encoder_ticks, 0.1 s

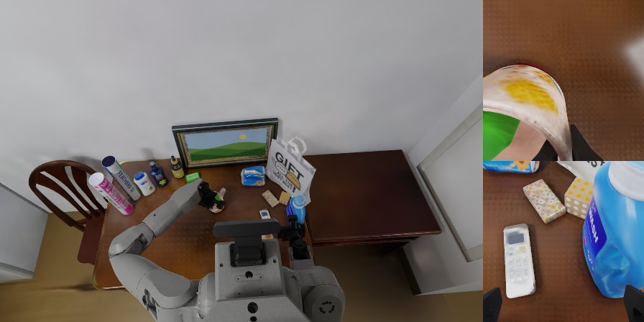R joints 38 -4 -3 137 -6 -47 0, 359 -239 177, 78 1 -63, 0 -100 -2, 89. L joints 45 46 -66 -94 -19 9 80, 523 161 112, -11 -15 -98, -83 56 1, 9. Camera -86 16 1476, 55 -3 -83, -8 -100 -2
2485,2007,2015,3606,1977,1508,2043,89,2555,2576,1292,976,1834,2145,2954,9

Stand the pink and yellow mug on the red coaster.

2485,2007,2015,3606,1977,1508,2043,89,2556,2576,1296,980,1829,2143,2950,0
